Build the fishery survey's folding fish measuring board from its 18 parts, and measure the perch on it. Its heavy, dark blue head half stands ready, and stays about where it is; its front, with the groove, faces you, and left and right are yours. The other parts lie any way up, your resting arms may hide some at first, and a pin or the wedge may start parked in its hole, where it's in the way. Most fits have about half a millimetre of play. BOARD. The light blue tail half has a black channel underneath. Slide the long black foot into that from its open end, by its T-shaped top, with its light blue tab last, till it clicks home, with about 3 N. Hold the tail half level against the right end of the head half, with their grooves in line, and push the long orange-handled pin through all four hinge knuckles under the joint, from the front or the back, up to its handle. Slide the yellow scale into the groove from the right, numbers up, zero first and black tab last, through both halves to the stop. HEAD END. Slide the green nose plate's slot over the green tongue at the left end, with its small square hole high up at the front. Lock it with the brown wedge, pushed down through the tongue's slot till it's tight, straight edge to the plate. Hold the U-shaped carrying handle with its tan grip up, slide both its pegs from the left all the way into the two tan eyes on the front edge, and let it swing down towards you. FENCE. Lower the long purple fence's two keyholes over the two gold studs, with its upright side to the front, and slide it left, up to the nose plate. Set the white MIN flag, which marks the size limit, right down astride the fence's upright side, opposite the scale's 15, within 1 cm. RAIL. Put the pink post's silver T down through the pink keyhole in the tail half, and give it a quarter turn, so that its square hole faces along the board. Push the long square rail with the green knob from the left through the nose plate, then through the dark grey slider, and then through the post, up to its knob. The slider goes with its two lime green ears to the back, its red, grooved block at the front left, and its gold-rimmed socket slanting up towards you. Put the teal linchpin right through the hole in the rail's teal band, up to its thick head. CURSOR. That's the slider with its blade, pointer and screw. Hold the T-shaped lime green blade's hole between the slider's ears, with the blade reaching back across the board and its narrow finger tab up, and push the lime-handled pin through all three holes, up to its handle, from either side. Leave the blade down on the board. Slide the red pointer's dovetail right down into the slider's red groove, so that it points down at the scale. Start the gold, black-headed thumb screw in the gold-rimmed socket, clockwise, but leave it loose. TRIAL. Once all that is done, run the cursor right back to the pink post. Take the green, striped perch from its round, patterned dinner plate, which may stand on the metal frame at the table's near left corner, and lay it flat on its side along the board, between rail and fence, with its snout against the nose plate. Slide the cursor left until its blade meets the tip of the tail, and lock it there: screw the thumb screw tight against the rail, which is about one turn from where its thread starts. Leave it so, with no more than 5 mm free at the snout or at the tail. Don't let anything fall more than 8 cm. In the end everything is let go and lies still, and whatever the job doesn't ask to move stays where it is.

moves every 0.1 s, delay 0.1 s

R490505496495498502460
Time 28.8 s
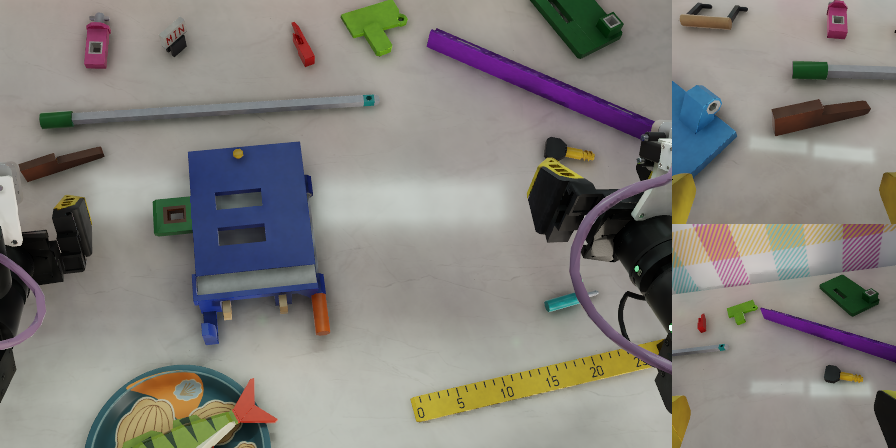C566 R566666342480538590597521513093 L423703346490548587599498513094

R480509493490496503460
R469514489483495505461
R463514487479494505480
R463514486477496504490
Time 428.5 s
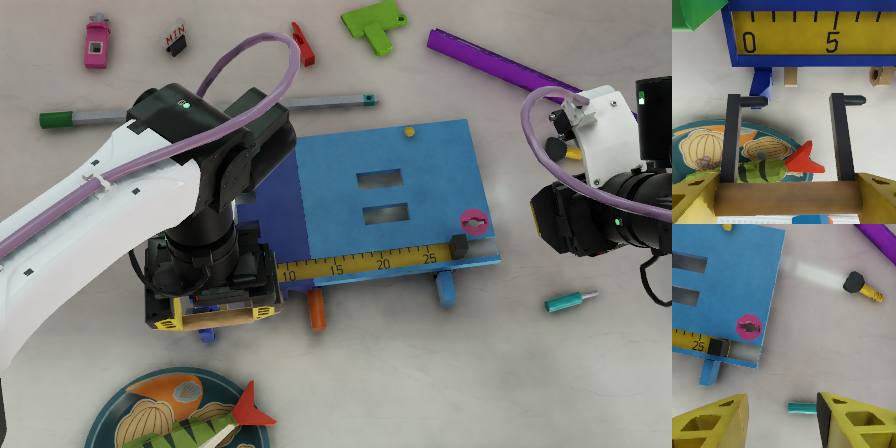C566 R559671334482587546594501535034 L478692311504597475599500515065

L502515505
L503515506
L503516505
L502514505
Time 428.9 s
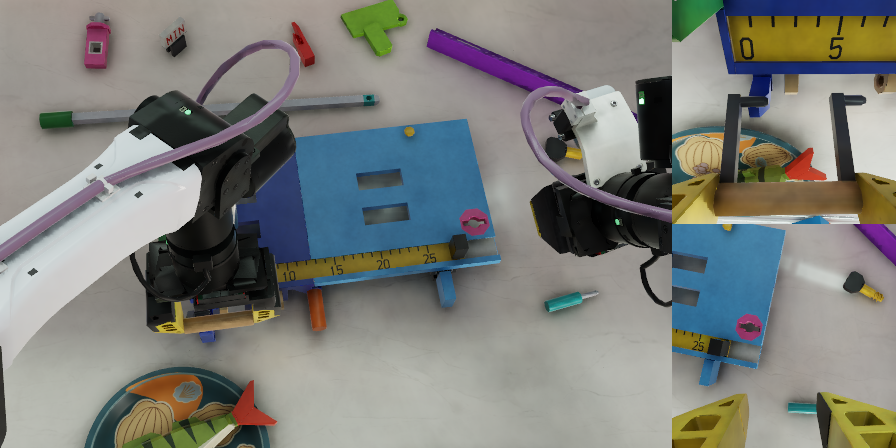C566 R559671334482587546594501535034 L478694311504597476599500515065

L502512504
L502511504
L501510504
L501510503
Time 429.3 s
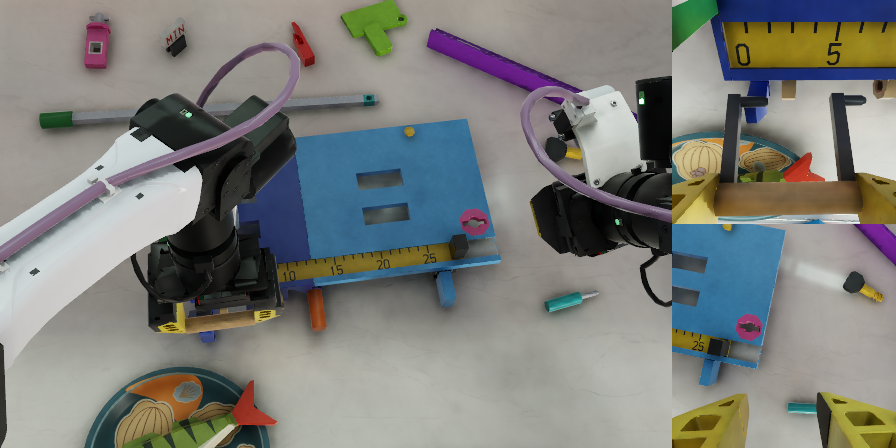C566 R559671334482587546594501535034 L478695311504597477599499515065

L501510503
L501509502
L501506502
L501502501
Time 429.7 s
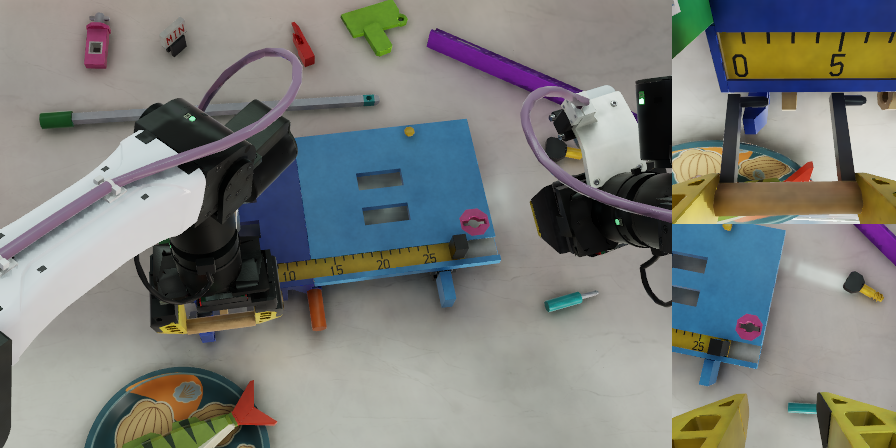C566 R559671334482587546594501535034 L478698312504597477599500515065

hold
hold
hold
hold
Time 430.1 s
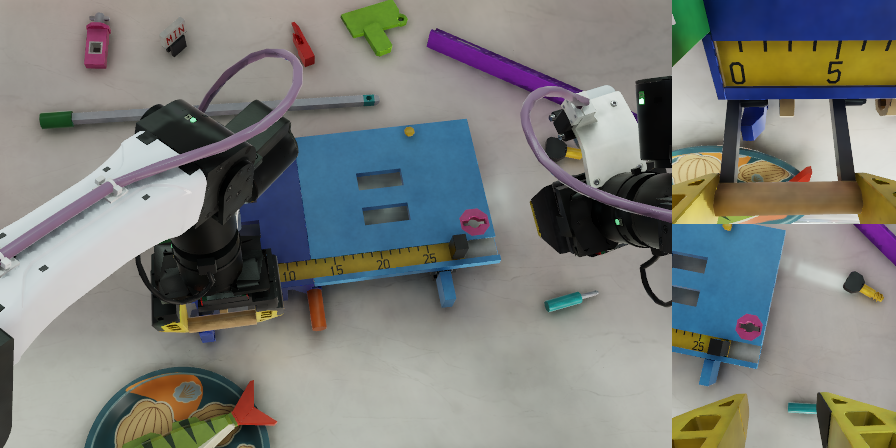C566 R559671334482587546594501535034 L478698312504597478599499515065

L502499499501500500490
L505499500502501500490
L507498500
L509498501
L509498502
L511498503
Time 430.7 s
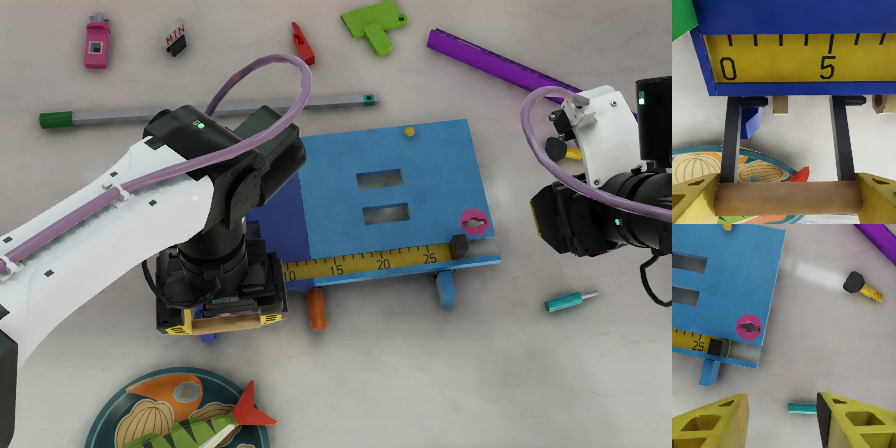C566 R559671334482587546594501535034 L479698312503598479599500514065

L510497502
L509496502
L507495501
L507495501
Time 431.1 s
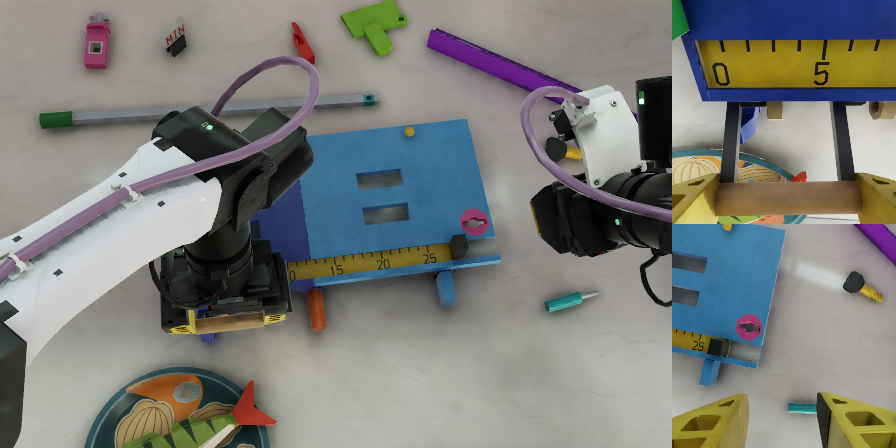C566 R559671334482587546594501535034 L480699312501598479599501514065

L507495502
L507495501
L506495501
L506495501
L506496501500500497490
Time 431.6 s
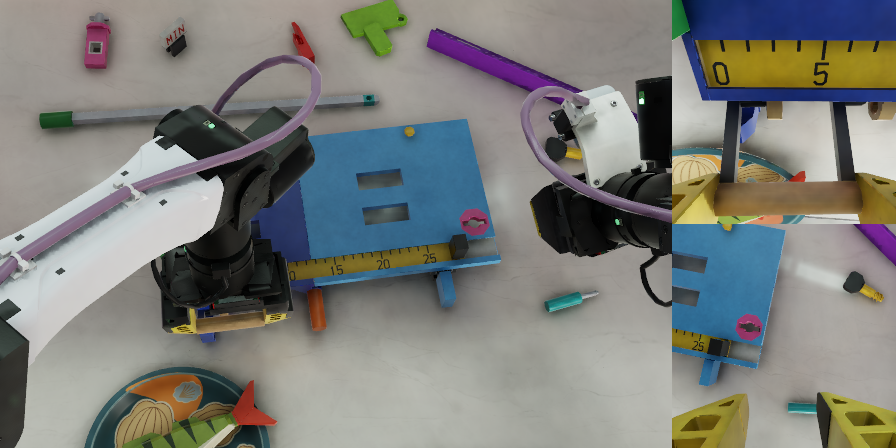C566 R559671334482587546594501535034 L480699312501598479599502515065

L506497501500500497490
L505498501
L502500501
L502500501
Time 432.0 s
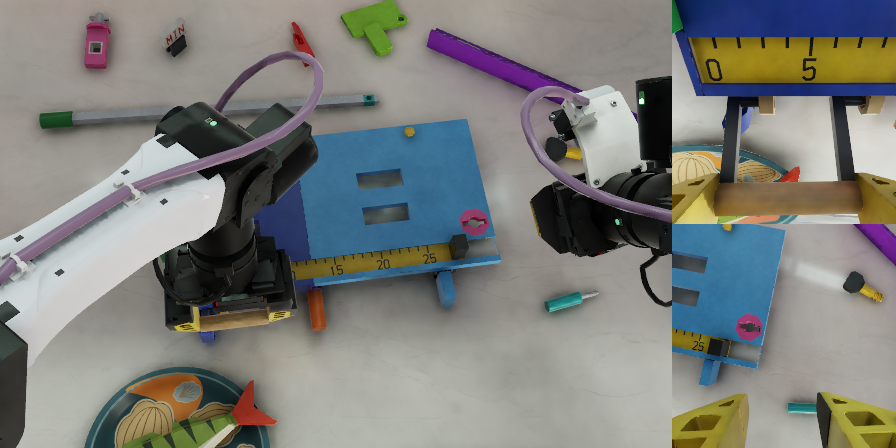C566 R559671334482587546594501535034 L481698312502598479599501514065

L502500501
L502500500
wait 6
L503500500501500498508
L505500500502500498500
L507500500
L510500500
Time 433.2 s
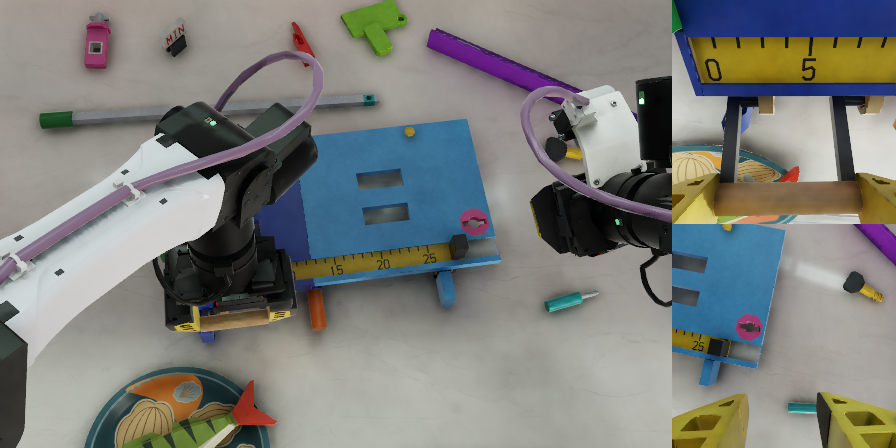C566 R559671334482587546594501535034 L481698312502598479599501515066

L511500500
L510500500
L510500500
L509500500
L509500500
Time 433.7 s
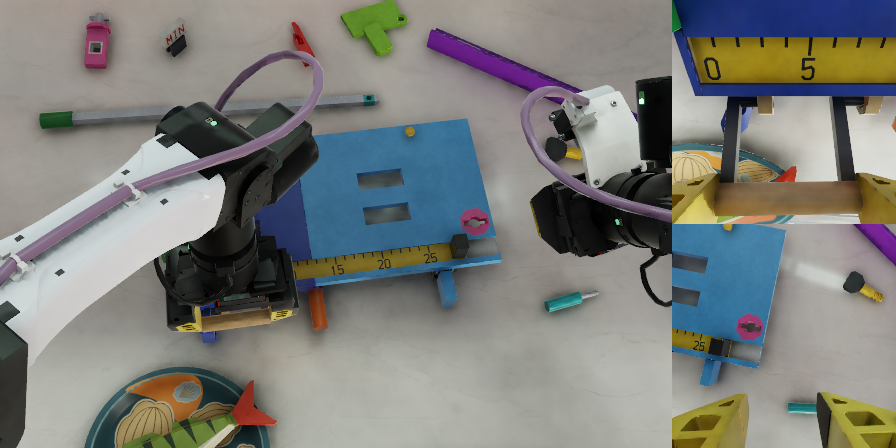C566 R559671334482587546594501535034 L482698312503598479599500516066

L509500500
L508500500
L505500501
L503500501501503499500
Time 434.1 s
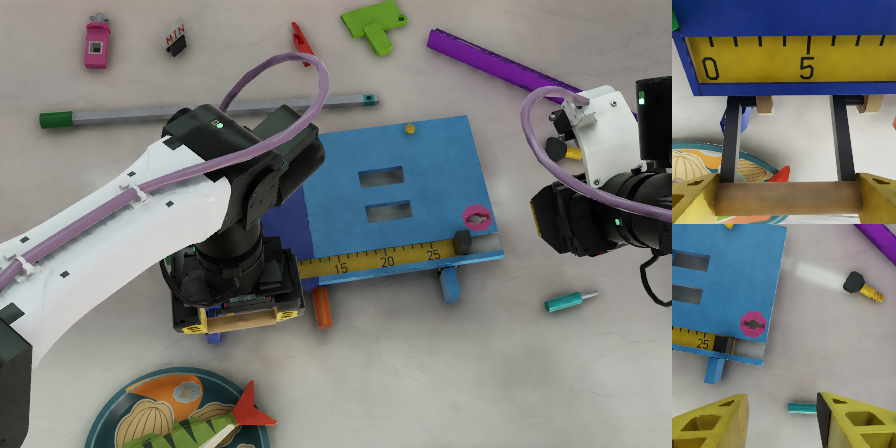C566 R559671334482587546594501535034 L483698312503598480599500517066

L503500501501503499500
L503500501501503499500
L503500501501503499500
L502500501501503499500
L502500501501503499500
L502500501501503499500
L502500501
L501500501
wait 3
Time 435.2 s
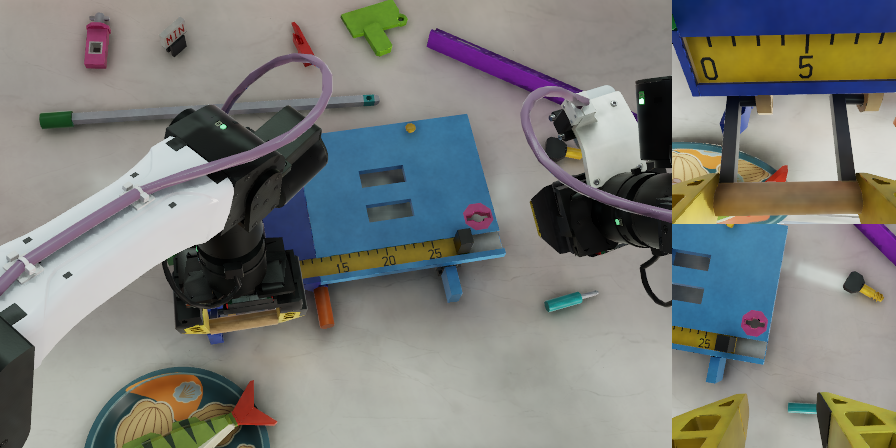C566 R559671334482587546594501535034 L484698312503598480599500516066

L497500502
L493500503501500500500
L491500503
L489500502
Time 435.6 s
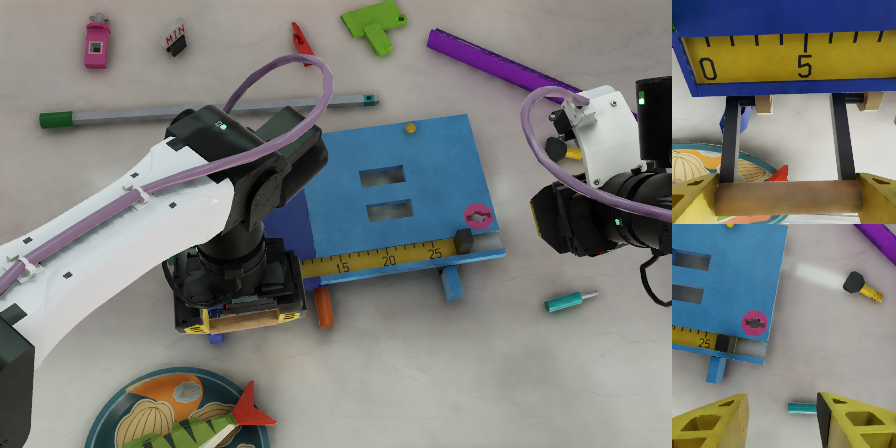C566 R559671334482587546594501535034 L484698312503598480599500515066

L491499501501498498500
L492499501500497497500
L493500501501499497500
L493501502501500496500
L494500502501501497500
L495500502501503498500
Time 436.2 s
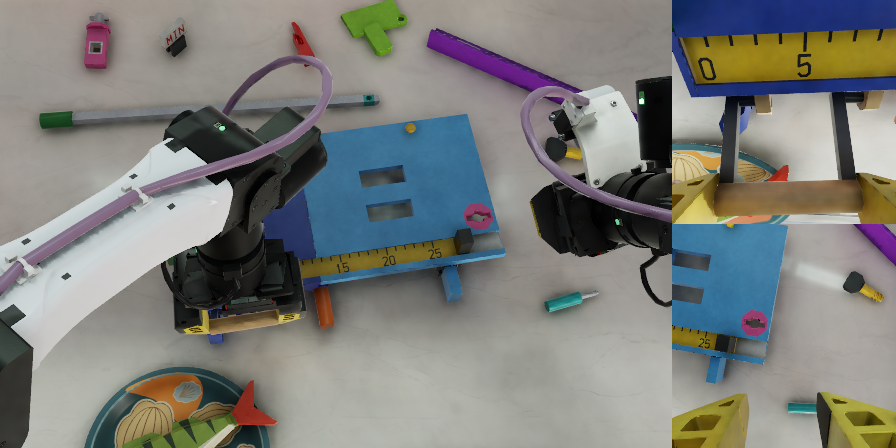C566 R559671334482587546594501535034 L484698312504598480599499514066

L496499502501502499500
L497497502501501501500
L498498501
L499498501501499501500
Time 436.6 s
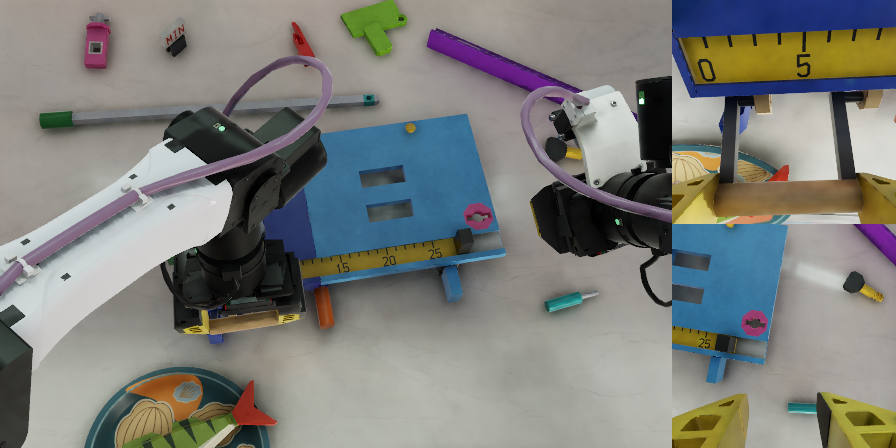C566 R559671334482587546594501535034 L484698312504598480599499514066

L498499502501497501500
L498500504500496500500
L497499504500495499500
L497498505501495498500
L497497504501496497500
L497497503501497496500
L496498502501498496500
L496499502501499495500
L495499501501499498500
L494500501501499500500
L497499501500498499500
L499499501
hold
L499499502
L499499502
L499499502500499498508
L499499502
L499499502
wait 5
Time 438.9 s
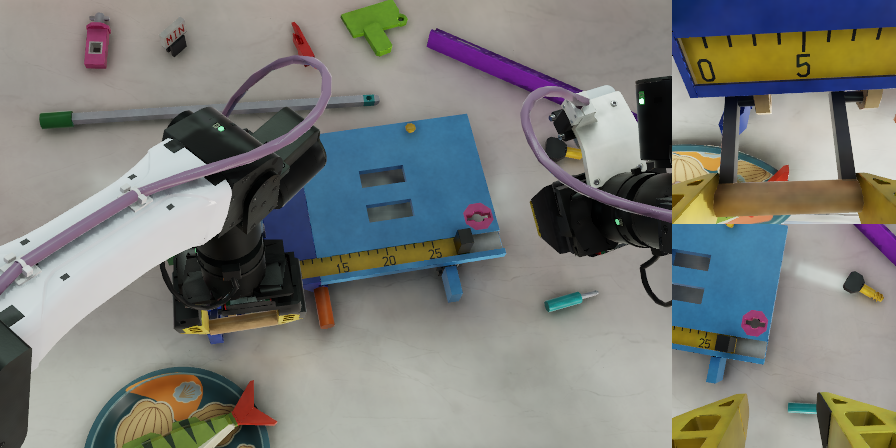C566 R559671334482587546594501535034 L484698312504598480599499513066

hold
hold
hold
hold
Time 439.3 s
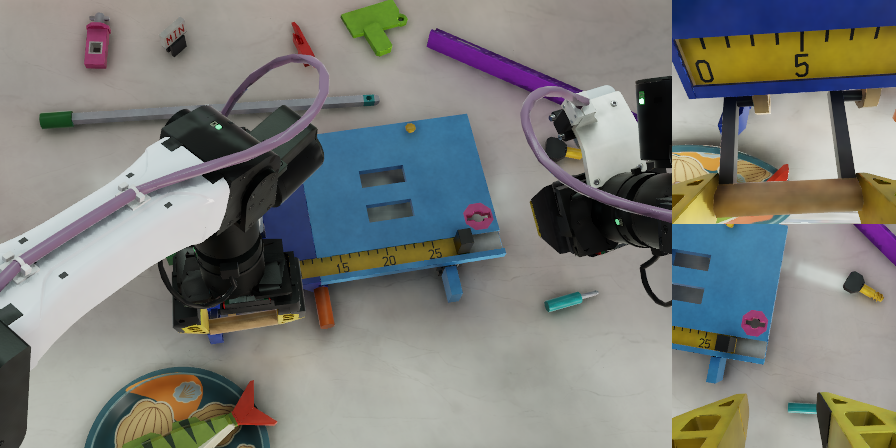C566 R559671334482587546594501535034 L484698312505598479599498513066

hold
L498500502502495502500
L498500503502492503500
L498500503502493503500
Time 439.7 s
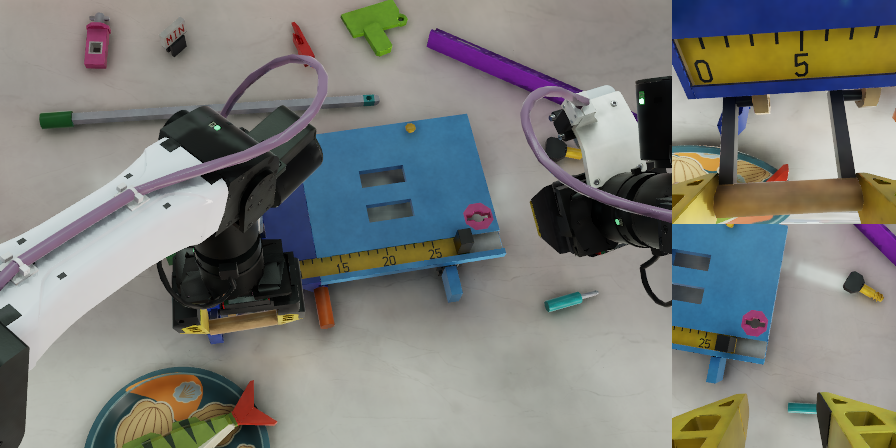C566 R559671334482587546594501535034 L484698312505598479599497513066

L498500503501493503500
L498500503501493503500
L498500503501493503500
L498500503501493503500
L498500503501494503500
L498500503501494503500
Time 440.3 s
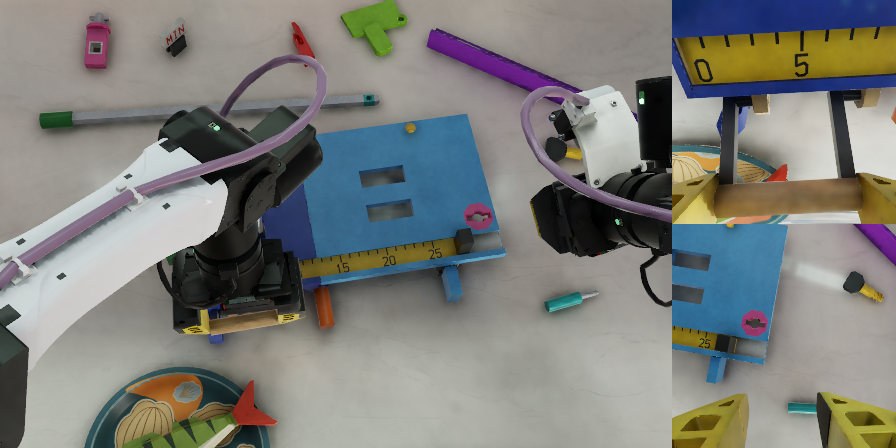C566 R559671334482587546594501535034 L484698312506598479599497514066

L498500503501495503500
L498500503501495503500
L497500502501497503500
L497500502501498502500
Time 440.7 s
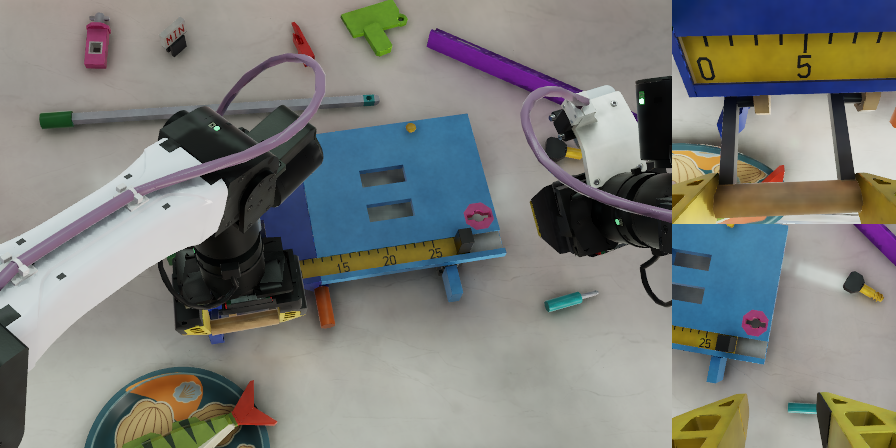C566 R559671334482587546594501535034 L484698312506598480598498518066

L497500502
L497500501
L497500501501501502490
L497500501
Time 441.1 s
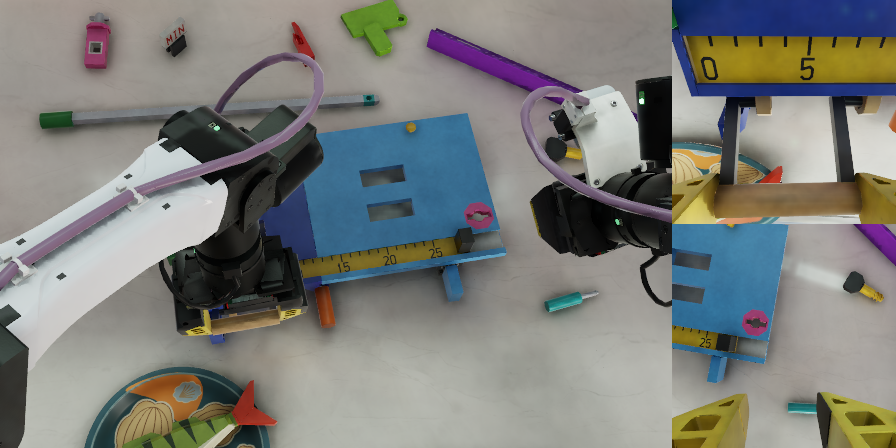C566 R559671334482587546594501535034 L484698312506598480598498520066

L497499501
L498499500
L498499500
L498499500
L498499500
L498499500
L498499500
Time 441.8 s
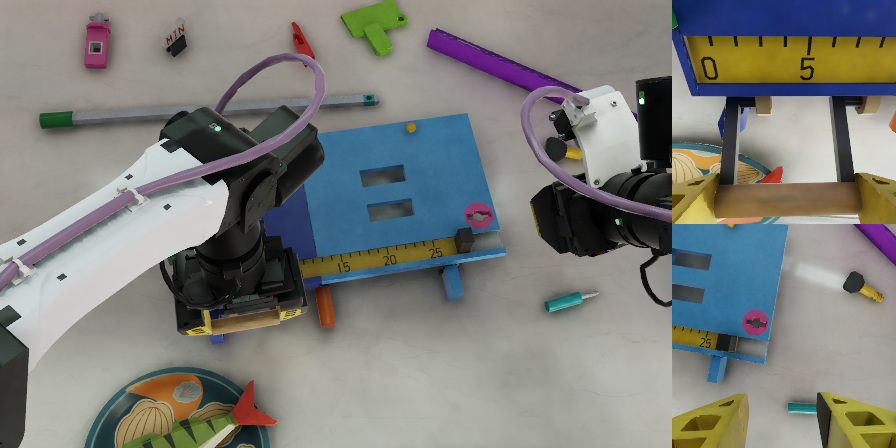C566 R559671334482587546594501535034 L484698312506598480598498520066

L498499500
L498499500
L498499500
L498499500
L498499500
hold
L498500500
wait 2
L499499501500501500490
L501500501500502499490
L503499501
L504499502
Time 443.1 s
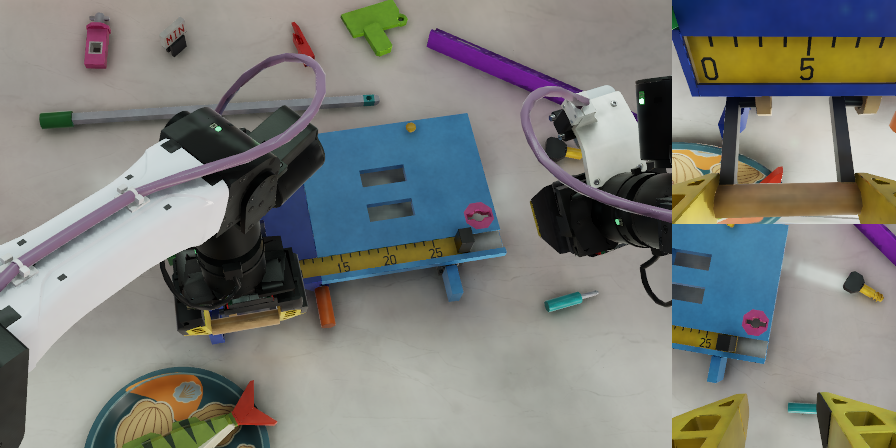C566 R559671334482587546594501535034 L484698312505598481598498519065

L504499502
L504499502
L504499502
L504499502
L504500501
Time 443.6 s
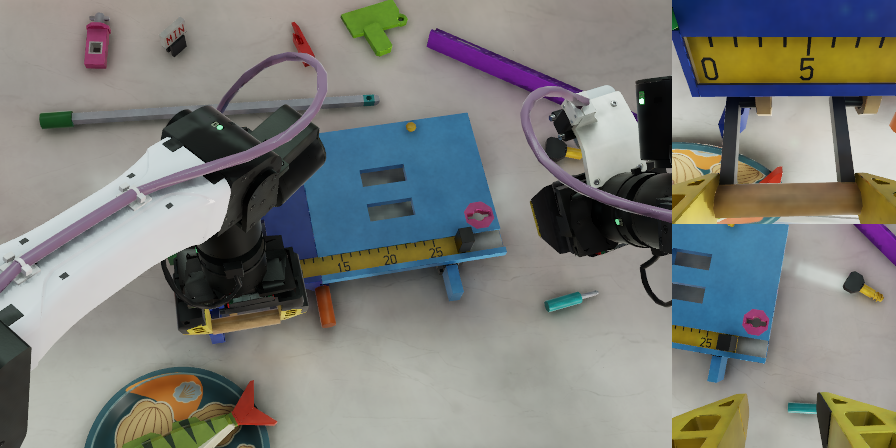C566 R559671334482587546594501535034 L484698312505598480598499519065

L503500500
L503500500
L503500500
L502500500
L502500500
L502500500
L502500500
L502500500
L502500500
L502500500
L499499501501501498490
L497499501501502496490
L496499501501502496490
L496499501501502496490
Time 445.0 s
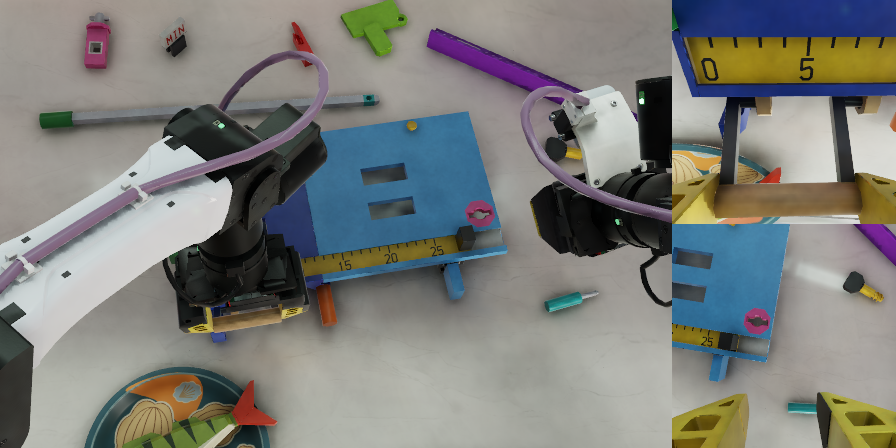C566 R559671334482587546594501535034 L484698313505598480598499519065

L497499501501501497490
L497499500501501497490
L497499500501501497490
L497499501501501497490
L498499500501501497490
L498499500501501497490
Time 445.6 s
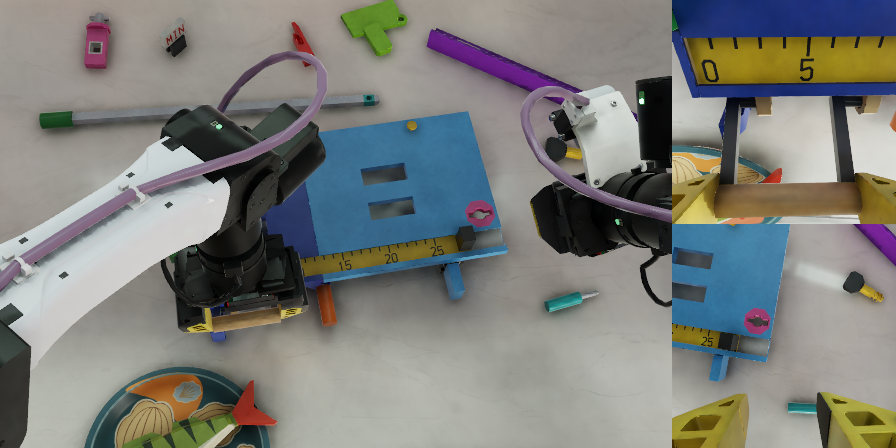C566 R559671334482587546594501535034 L484698313506598481598498518065

hold
hold
hold
hold
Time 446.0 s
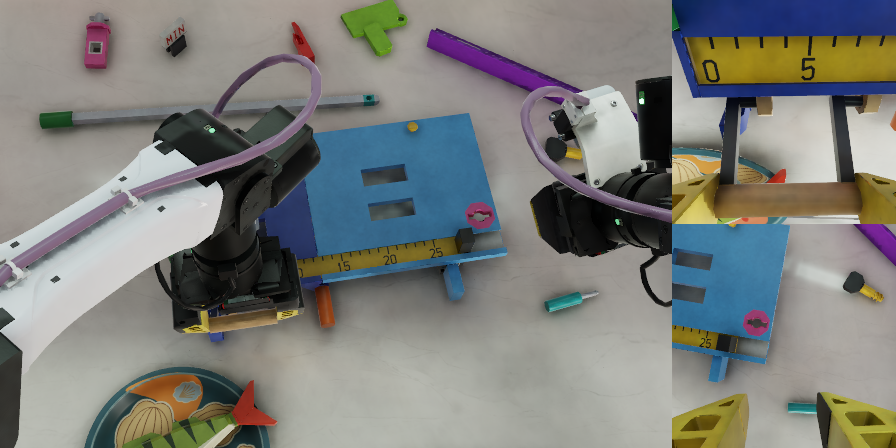C566 R559671334482587546594501535034 L483698313506598482599497517065

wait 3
L504499499499500499490
L507499498499501498490
L508499498
L509499499
L509499499
L509499499
L509499499
L509499499
L509499499
L508499500
L507499501
L507499501
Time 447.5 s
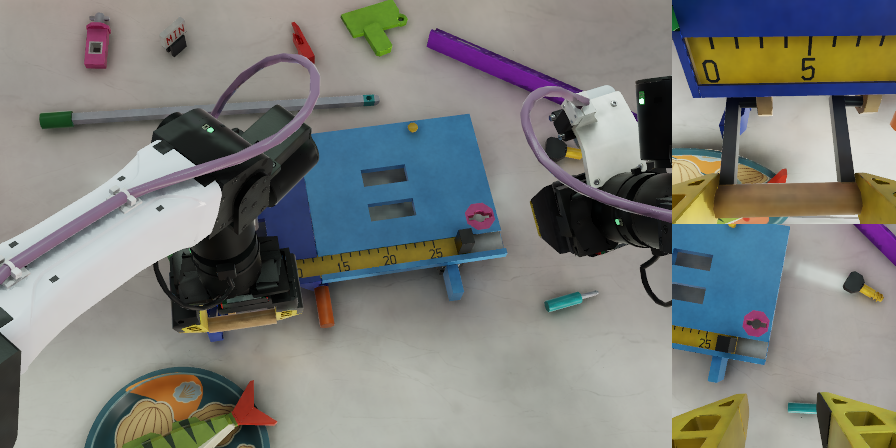C566 R559671334482587546594501535034 L483698313506598482599497516065

L507499500
L506499500
L506499500
L506499500
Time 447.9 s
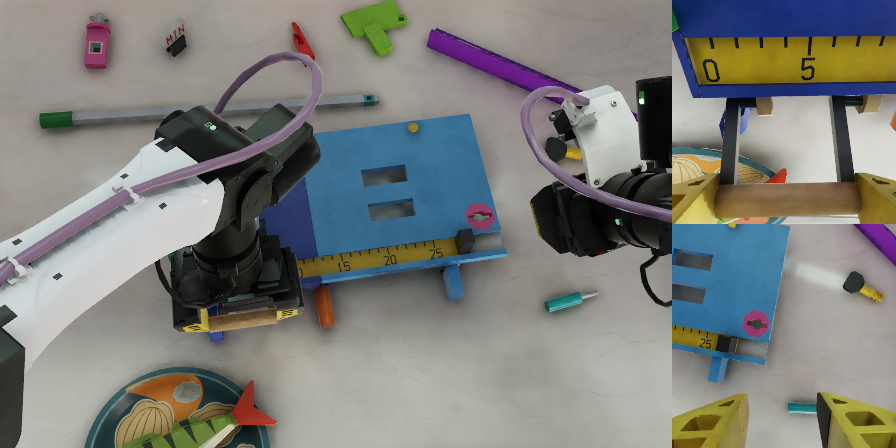C566 R559671334482587546594501535034 L483698313506598481599497516065

L506499500
L505499500
L505499500
L505499500
L505499500
L504499500
L504499500
L504499500
L504499500
L503499500
L503499500
L502499500
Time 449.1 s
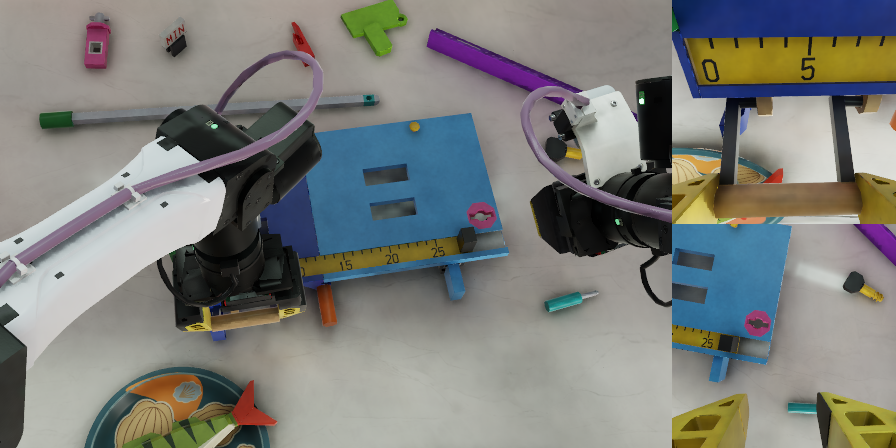C566 R559671334482587546594501535034 L484698313507598481598496517065

L502499500
L502499500
L502499500
L502499500
L502499500
L502499500
L502499500
L502499500
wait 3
L503499499
L505499499
L504498500501500498490
L503498501501499497490
L501499501500498497490
L501499501501497496490
L500499501501497496490
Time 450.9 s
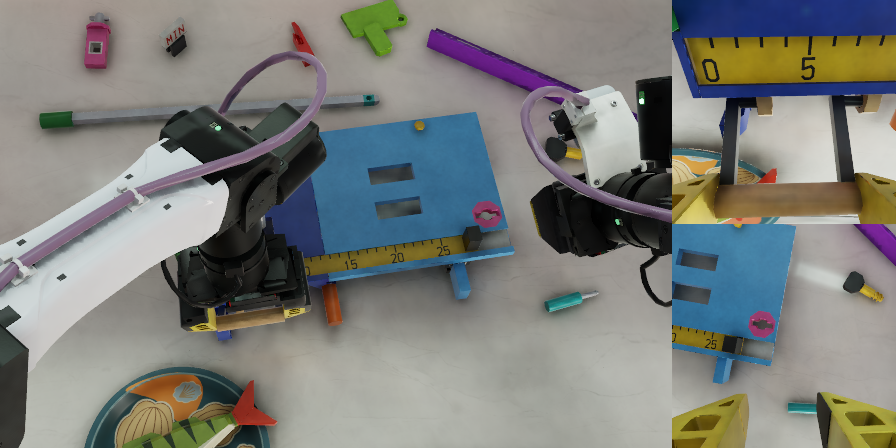C566 R559671334482587546594501535034 L485698313508598482598495517065

L500499501501498496490
L500499500500499498490
L501499499500501499490
hold
L501499499500502501490
hold
L502499499500503503490
L502499499500504504490
L502499499500504504490
L501499499499504505490
L498500499499504505490
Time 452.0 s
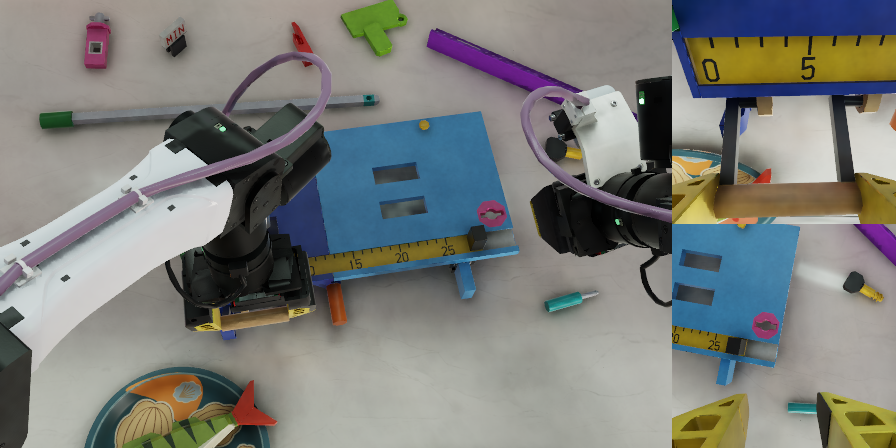C566 R559671334482587546594501535034 L487698313508598482599495516065

L495499500499502504490
L492499500499500502490
L491499500499499501490
L491499500500498500490
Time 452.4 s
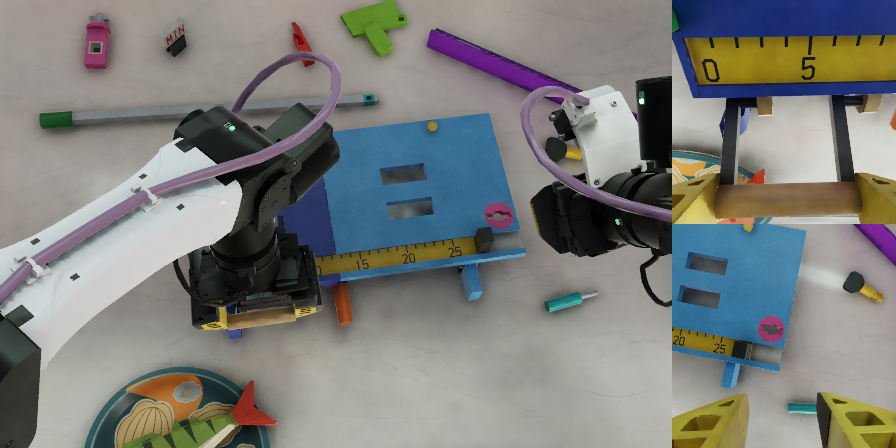C566 R559671334482587546594501535034 L488698313508598482599495515066

L491499500
L491499500
L491499500
L491499500
L491500500
L491500499
L492500499
L493500499
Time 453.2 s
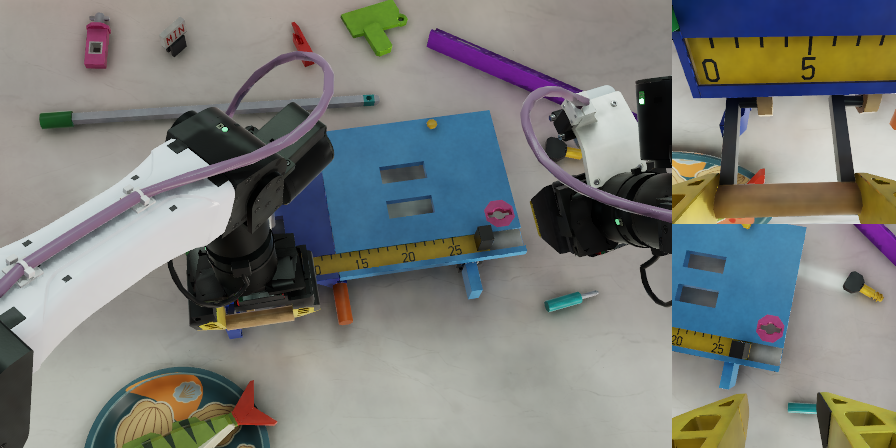C566 R559671334482587546594501535034 L488698313510598482599493515066

L494500499499499503490
L495500498499500503490
L495500498499500503490
L495500498499500503490
L495500498499500503490
L495500498499500503490
L495500498
L495500498
L495500498
L495500498
L496500498
L496500498
L496500498
L496500499
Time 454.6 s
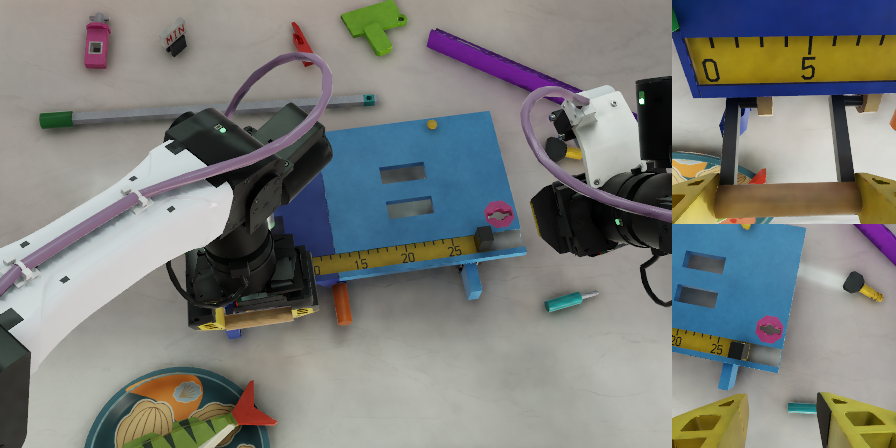C566 R559671334482587546594501535034 L487698313510598482599493515066

L497500499
hold
L500500500499497500490
L500500500499497501490
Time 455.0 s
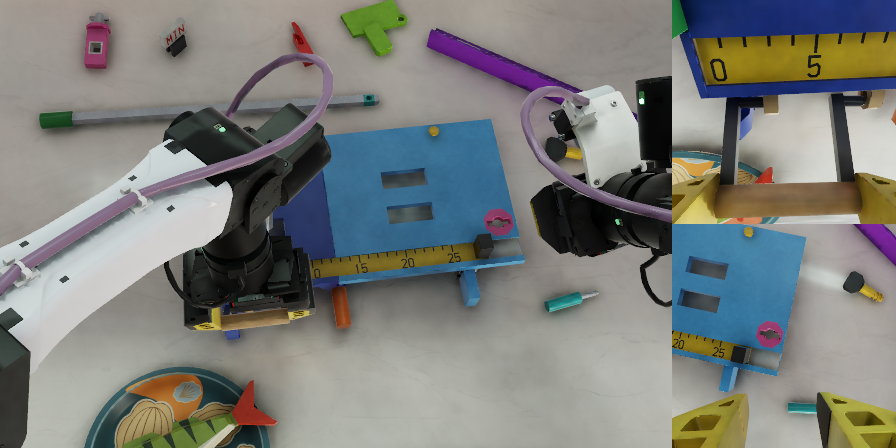C566 R559671334482587546594501535034 L487697313509598482599493513066

L497501501500497502490
L496501501500497503490
L496505500500497503490
L496508498499498504490
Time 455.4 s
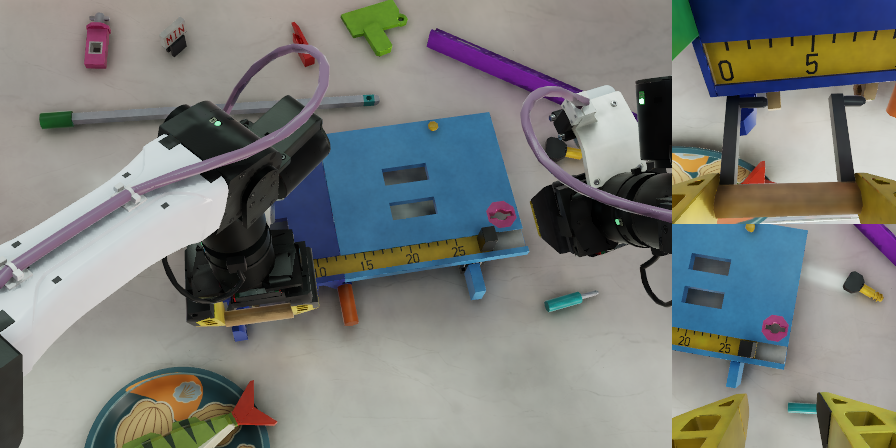C566 R559671334482587546594501535034 L488695314512598483599490514066

L492512497498498506490
L491512496498498506490
L491512497498499506490
L492511496498500505490
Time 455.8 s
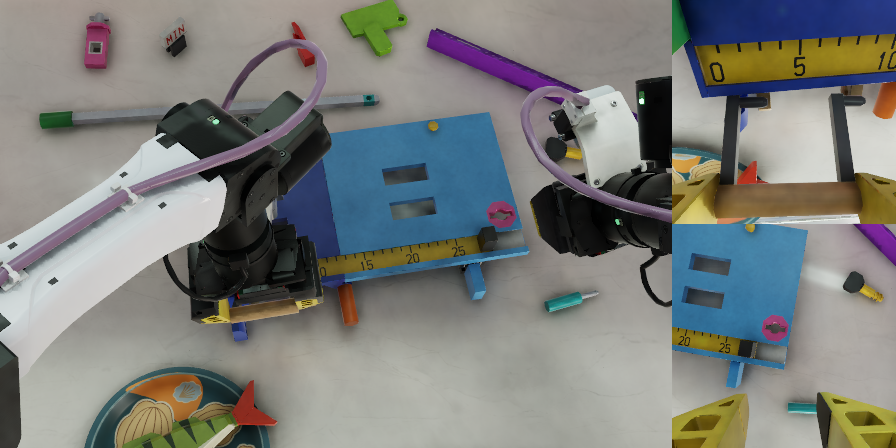C566 R559671334482587546594501535034 L489695314514598483598489516066

L492511497498500505490
L492510497498500505490
L494508497498500504490
L495507497498500503490
